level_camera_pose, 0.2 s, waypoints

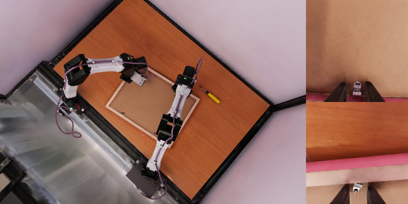R 159 1332 313, 2 100 2, 75 0 -66, 15. L -132 1332 405, -1 100 1, -50 0 -87, 17. Camera 1357, 0 98 19, 100 0 0
R540833328502600502575500434015 L467833351499600501450500413017

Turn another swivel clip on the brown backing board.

R539833328501600502575501434000 L467834351499600500450500413000
